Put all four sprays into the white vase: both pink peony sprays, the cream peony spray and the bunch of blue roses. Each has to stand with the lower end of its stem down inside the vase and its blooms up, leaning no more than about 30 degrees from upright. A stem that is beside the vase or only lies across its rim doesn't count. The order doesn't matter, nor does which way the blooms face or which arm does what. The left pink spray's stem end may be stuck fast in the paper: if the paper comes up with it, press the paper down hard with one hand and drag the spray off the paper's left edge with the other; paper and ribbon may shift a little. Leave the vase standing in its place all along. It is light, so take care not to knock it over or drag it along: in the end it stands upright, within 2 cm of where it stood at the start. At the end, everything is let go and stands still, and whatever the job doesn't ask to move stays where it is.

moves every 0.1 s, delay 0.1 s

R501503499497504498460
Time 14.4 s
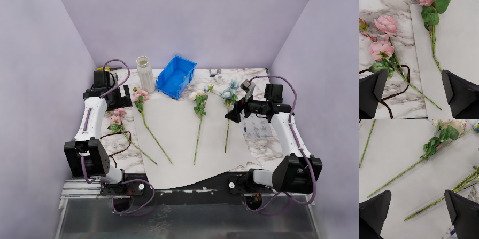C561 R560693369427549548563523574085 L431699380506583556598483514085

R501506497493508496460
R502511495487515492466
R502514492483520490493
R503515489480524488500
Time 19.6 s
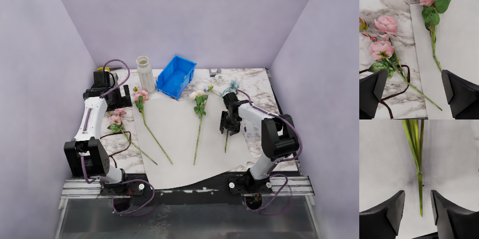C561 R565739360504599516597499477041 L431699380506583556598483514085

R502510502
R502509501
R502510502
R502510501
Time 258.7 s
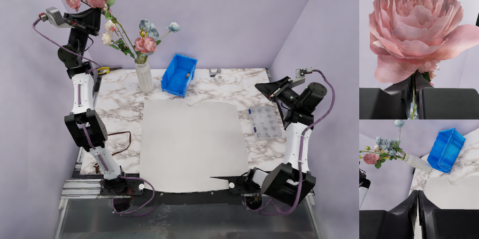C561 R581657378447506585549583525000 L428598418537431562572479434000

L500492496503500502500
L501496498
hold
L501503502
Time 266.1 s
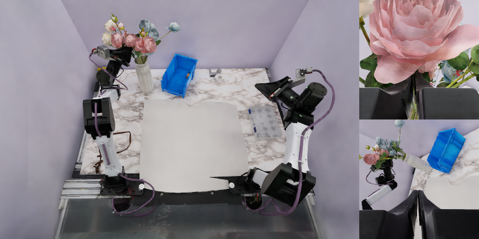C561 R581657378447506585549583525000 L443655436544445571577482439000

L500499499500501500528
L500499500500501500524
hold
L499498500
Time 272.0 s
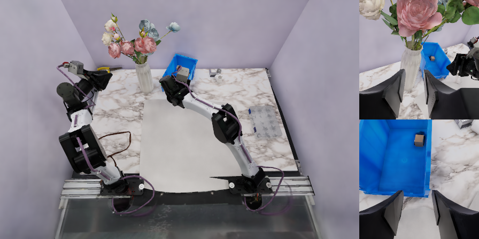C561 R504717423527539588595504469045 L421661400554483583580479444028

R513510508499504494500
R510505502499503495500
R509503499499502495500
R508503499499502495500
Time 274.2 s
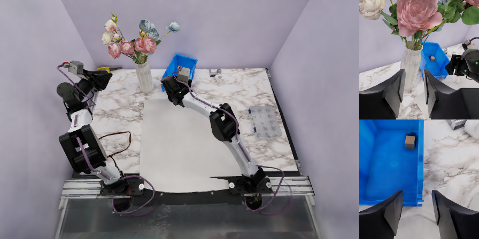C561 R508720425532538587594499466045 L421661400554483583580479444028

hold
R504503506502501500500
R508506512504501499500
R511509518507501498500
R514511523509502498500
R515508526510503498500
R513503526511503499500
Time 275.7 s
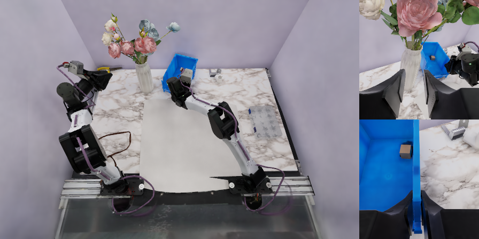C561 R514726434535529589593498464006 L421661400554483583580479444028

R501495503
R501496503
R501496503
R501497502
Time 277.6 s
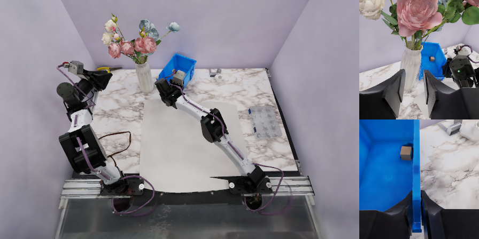C561 R506726432547525585588499452006 L421661400554483583580479444028

R501495493
R501495493
R501495493
R501494493
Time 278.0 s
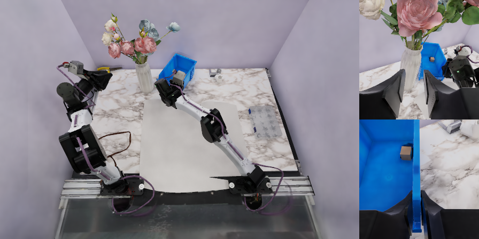C561 R506726432547525585587500451006 L421661400554483583580479444028

R501494494
R501493494
R501492495
R500493496
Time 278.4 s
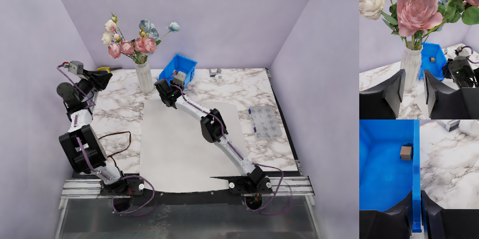C561 R506727431548526584587501450006 L421661400554483583580479444028

R500493497
R500494498
R499495500
R499496501
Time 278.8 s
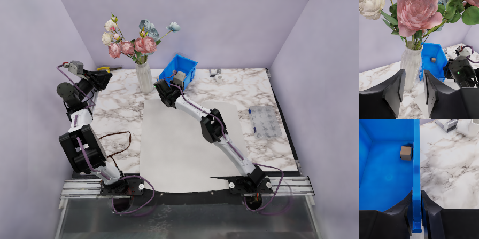C561 R506726430548526584587498451006 L421661400554483583580479444028

R499497502
R499497502
R499497502
R499498502
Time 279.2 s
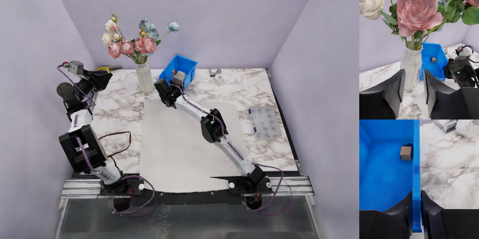C561 R506725429548526584587497451006 L421661400554483583580479444028

R499499502
R499499502
R499499502
R499499502
R499499502
R499499501
R499499502500500502530
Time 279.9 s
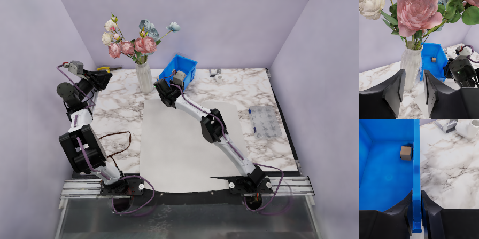C561 R506725429548526584587497451006 L421661400554483583580479444028

R499499501500500502530
R498499501501500502526
hold
R499502501
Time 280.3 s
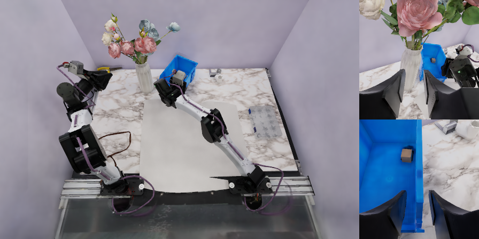C561 R506725430548526584587497451035 L421661400554483583580479444028

R499502501
hold
R495491493
R491481486
R487469477
R484460470499500501500
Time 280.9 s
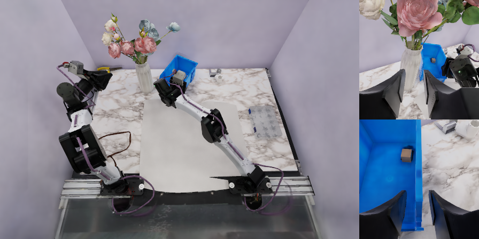C561 R505722428548527584587499451035 L421661400554483583580479444028

R507462463492496502500 L503507492496500505472
R534471458483493503500 L506513485492500509472
R566491457473489503500 L510521474487500515483
R574485467473488512500 L515524464485502520500
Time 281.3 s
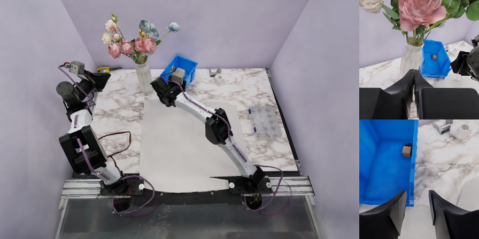C561 R509710414541538583590493458035 L421664399553490584582479447000

R576490478473487515466 L517531458482503523500
R574503480470485513466 L518539457480504524500
R568522480465481509478 L519543459478505524500
R564534478462479507500 L520540459478505524500
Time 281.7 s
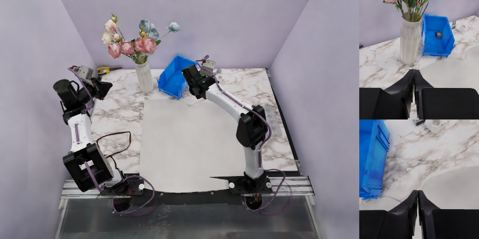C561 R537698409528560575593503463000 L424672388551515585586488451000

R565543478459477504500 L525538458478506524500
R567546476457477503500 L528536458478506524500
R568545475457476503500 L531535460477506523500
R566540478458476505500 L532534463476505522500
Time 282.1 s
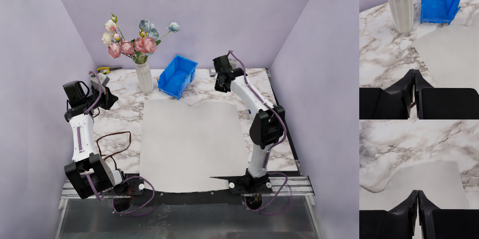C561 R562703405515583553597498475000 L431684378548545575586494449000

R565544481458476505500 L533533465475504522500
R565550479456477505500 L532532467474503521500
R554561475460479505500 L530531469475502521500
R543566474466482505500 L528531471475500520500
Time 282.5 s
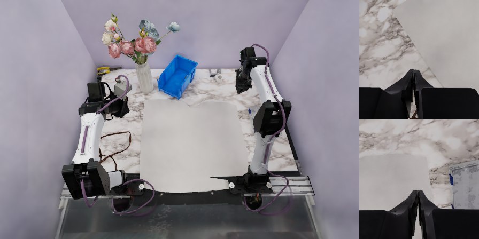C561 R586709406506596528599497489000 L444695368540572557583498444000

R525564473474485505500 L528533472474498519500
R512557481483489504500 L528533471473497519500
R502544487489491504500 L529530472474497519500
R498536491491494504500 L529529473474497519500
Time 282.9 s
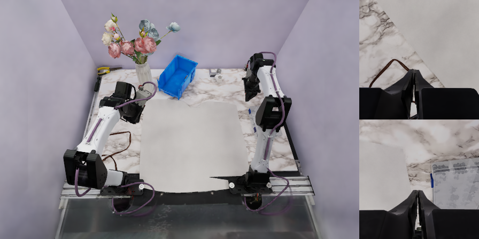C561 R594720401503599513600497497000 L453706362527589537581500442000

R498526496494496503500 L528533473476496517500
R497523497495497503500 L527537474478496516500
R498523496494497503500 L521541478484496511500
R498523495494498503500 L517541483490496507500
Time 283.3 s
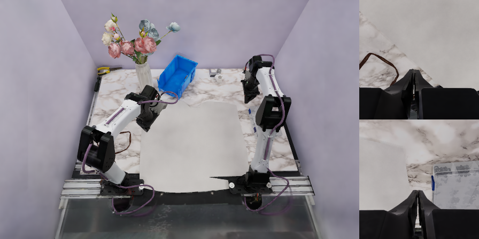C561 R594722401502599512600498500000 L463720354507599510581500441000

R498522494494498502500 L512538490496497502500
R498519494494499501500 L509537492498497500500
R499512496496499501500 L508525495
R500503499 L509514498
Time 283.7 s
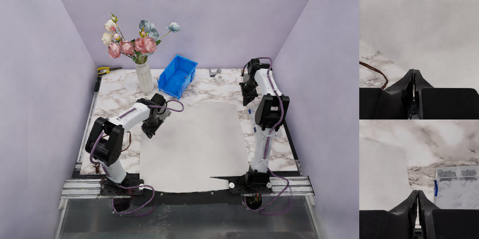C561 R593728400500600507600500502000 L465731351503600506583501444000

R500497500 L508505498
R501496500 L506502497
R501496500 L504502494
R501496500 L503502493
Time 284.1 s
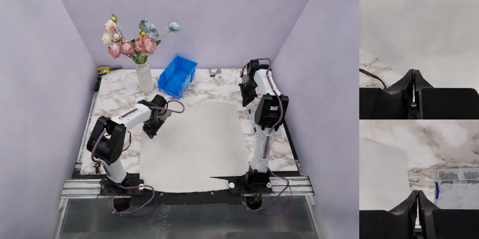C561 R593729400499600506600501502000 L466732353504600509583501444000

R501496500 L503502493
R501496500 L502501494
R501496500 L501500496
R500496500 L500499497
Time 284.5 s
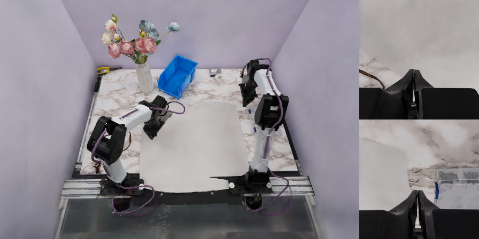C561 R593729400499600506600501502000 L466733352504600508583501444000

R500496500 L500499498
R500496500
R500496501
R500497501
R500496501
R500497501
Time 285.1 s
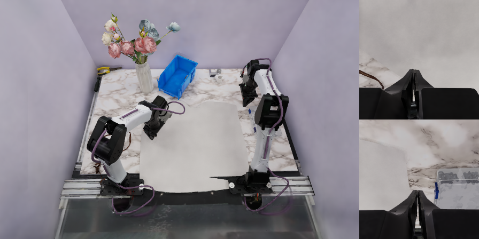C561 R593729400499600506600501502000 L466733351504600507583501444000

R500497501
R500497501
R500497501
R500497501
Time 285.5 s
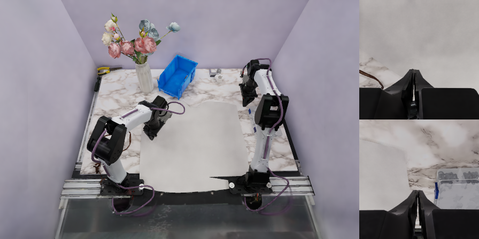C561 R593729400499600506600501502000 L466733351504600507583500444000

R500497501
R500497501
R500497501
R500497501
R500497501
R500498501
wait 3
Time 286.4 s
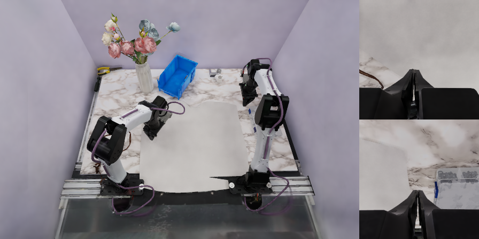C561 R593728400499600507600501502000 L466733351504600507583500444000

hold
R500503500504500500500 L500504501
R499506500508500500500 L500510501
R499509500511500500500 L500515501
R499512503513500500500 L501518502
R500516509515500501500 L503520504
R499519510516500501500 L503521504
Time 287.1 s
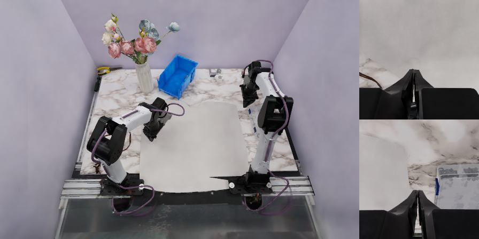C561 R593728397500599517600500502000 L466735350504600507583500444000

R499520510516500502500 L503519504
R499518511517500502500 L502515504
R500516513518500502500 L502511504
R500516513518500501500 L502509503
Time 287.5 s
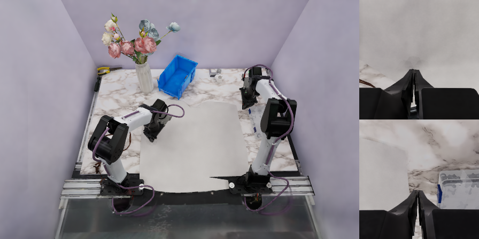C561 R593732397499596527600500502000 L466738350505600507583500444000

R499516513518500501500 L501509502
R499517513517500501500 L501509502
R499519512514500502500 L500508501
R499521512512500502500 L500505501
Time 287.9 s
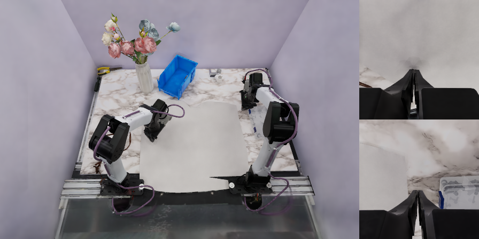C561 R593735397499592540600500502000 L466739351505600507583500444000

R499522510508500502500
R499523507506500501500
R499518505504500501500
R499517503
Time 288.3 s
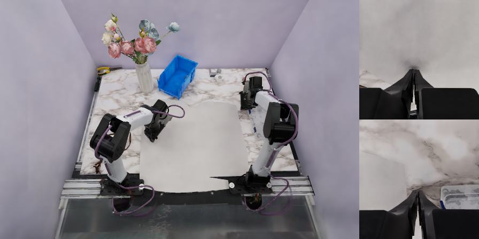C561 R593738400499588548600500502000 L466740351504600507583500444000

R499516500
R499516499
R499517498
R499517497
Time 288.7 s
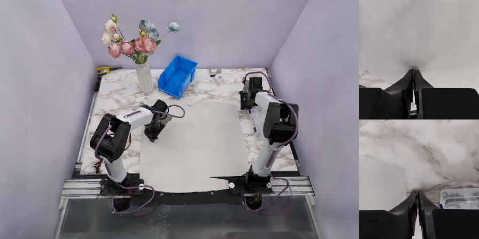C561 R593738401499587549600499502000 L466740351504600507583500444000

R499516497
R499513497
R500510499
R500509498
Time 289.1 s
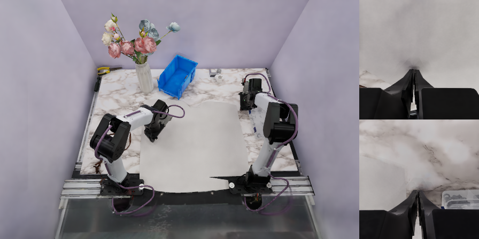C561 R593741401499587549600500503000 L466740351504600507583500444000

R500506498
R500503498
R499501498
R500502498
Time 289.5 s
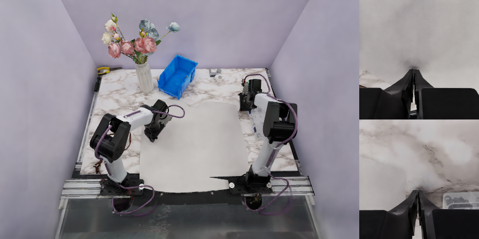C561 R593742401498587549600501502000 L466740351504600507583500444000

R499501498
R499501498
R500501498
R500501498
R500501498
hold
R500501498
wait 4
R500501498
R500501499 L500501500
hold
hold
hold
L501507501
L501509501
L501510501
L501509501
L500508501
L500508501
